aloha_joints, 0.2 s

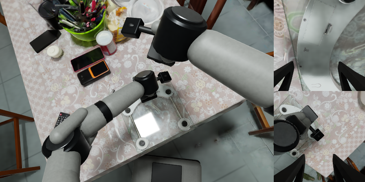R joints -90 8 -64 -76 34 70 -51, 499 81 345, 17 18 -97, 96 -25 12, 44. L joints -50 25 -64 -78 9 63 -45, 477 142 35, 0 0 -100, -89 -45 0, 66. Camera 240 70 809, 29 14 -95, 11 -99 -11
[-0.867, 0.442, -1.120, -1.364, 0.151, 1.104, -0.794, 0.74, -1.578, 0.141, -1.117, -1.333, 0.591, 1.217, -0.896, 0.48]

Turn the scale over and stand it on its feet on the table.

[-0.854, 0.435, -1.119, -1.352, 0.141, 1.091, -0.782, 0.76, -1.578, 0.140, -1.117, -1.333, 0.591, 1.217, -0.896, 0.49]
